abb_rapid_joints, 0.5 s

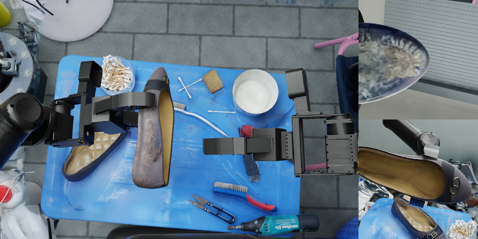R joints -43 -79 77 -131 -127 25 5, 257 -56 303, 10 91 -41, 9 -42 -90, 94. L joints -34 37 -61 -68 107 60 -60, 339 13 274, 0 -94 33, 17 33 93, 79. Camera 171 -3 1089, 17 -1 -98, -7 -100 0
T_ROB_R: MoveAbsJ [-43.3,-78.8,76.9,-131.0,-127.4,25.5,4.6], vmax, fine, tool0;
T_ROB_R: g_MoveTo 94.4;
T_ROB_L: MoveAbsJ [-34.0,36.7,-61.1,-68.1,107.1,59.9,-60.1], vmax, fine, tool0;
T_ROB_L: g_MoveTo 79.0;

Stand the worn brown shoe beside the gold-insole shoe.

T_ROB_R: MoveAbsJ [-36.6,-66.0,74.7,-127.8,-139.6,16.4,-5.4], vmax, fine, tool0;
T_ROB_L: g_MoveTo 37.8;
